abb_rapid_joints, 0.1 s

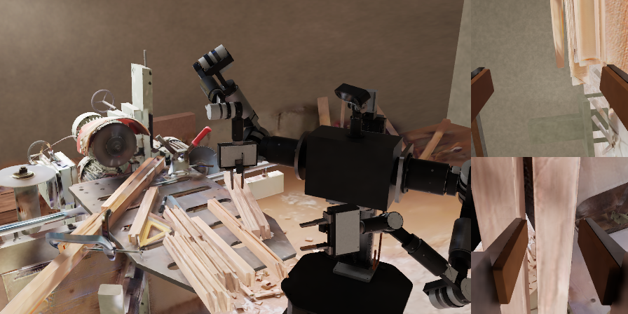R joints 62 70 -43 -100 146 76 9, 399 -338 62, 0 -1 -100, 65 -76 0, 30. L joints 31 89 -39 -99 -14 48 63, 701 48 96, 72 -70 -2, 6 9 -99, 65. Torso joints 305. Base. Head -35 31. Camera 1922 494 808, -82 -45 -34, -48 88 0
T_ROB_R: MoveAbsJ [62.1,70.4,-43.1,-99.9,145.7,76.2,8.5], vmax, fine, tool0;
T_ROB_R: g_MoveTo 30.3;
T_ROB_L: MoveAbsJ [31.3,89.0,-39.4,-99.0,-13.7,48.3,62.8], vmax, fine, tool0;
T_ROB_L: g_MoveTo 64.8;
Set_torso [305.1];
Set_base [0.0,0.0,0.0];
Set_head [-35.4,31.4];

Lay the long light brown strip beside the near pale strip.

T_ROB_R: MoveAbsJ [61.9,69.4,-41.1,-98.7,145.1,78.8,9.1], vmax, fine, tool0;
T_ROB_R: g_MoveTo 29.5;
T_ROB_L: g_MoveTo 64.2;
Set_head [-35.2,31.4];
